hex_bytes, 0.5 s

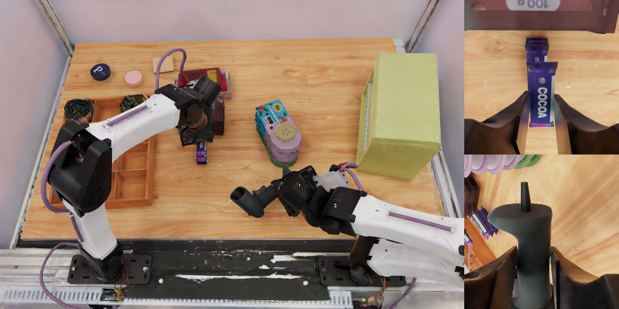R 92 854 372, -15 70 70, 44 68 -59, 35. L -111 849 515, 2 91 41, 100 -3 2, 25. Camera 936, -3 88 48, 100 3 0

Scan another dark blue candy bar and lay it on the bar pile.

800800800800800800FFF7E680284A7FE7ED7F6D7D
